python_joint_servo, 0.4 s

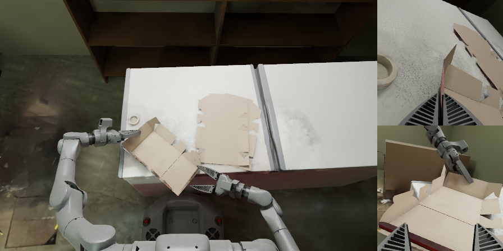R joints -84 -40 -2 -103 13 24 50, 324 -67 72, 37 89 -27, 93 -32 19, 89. L joints 15 48 39 -47 -48 30 -69, 573 239 53, 32 -81 -49, -53 -58 62, 3. Camera 68 -1 1304, 40 -3 -92, -2 -100 2
right.servo_j([-1.464, -0.703, -0.035, -1.799, 0.233, 0.424, 0.866])
right.gripper.move(0.089)
left.servo_j([0.265, 0.836, 0.681, -0.821, -0.830, 0.531, -1.206])
left.gripper.move(0.003)

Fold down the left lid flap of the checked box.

right.servo_j([-1.439, -0.704, -0.017, -1.767, 0.263, 0.405, 0.868])
right.gripper.move(0.120)
left.gripper.move(0.000)
